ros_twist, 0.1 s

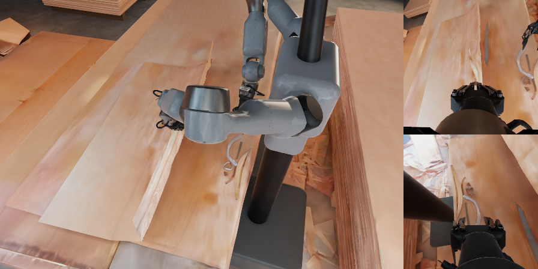R 199 -97 108, 5 38 -92, 99 -13 0, 63. L 447 111 254, 24 -41 -88, -97 -7 -23, 9. Camera 93 829 1106, 20 -63 -75, -95 -30 0

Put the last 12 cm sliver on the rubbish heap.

right_twist: {linear: {x: 0.006, y: -0.020, z: -0.001}, angular: {x: 0.00, y: -0.02, z: -0.03}}
right_gripper: {position: 0.065}
left_twist: {linear: {x: -0.078, y: -0.010, z: -0.105}, angular: {x: -0.02, y: 0.27, z: 0.02}}
left_gripper: {position: 0.000}
